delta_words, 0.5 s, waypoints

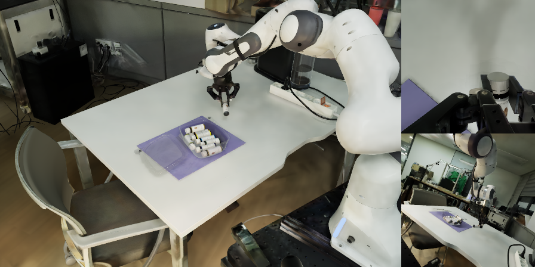R 105 775 1318, 14 99 8, 99 -14 -4, 23. Camera 836, 0 58 82, 100 0 0

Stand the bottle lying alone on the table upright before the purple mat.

R right 52 up 30 near 101 tipaway 19 cw 13 tipright 14 close 23
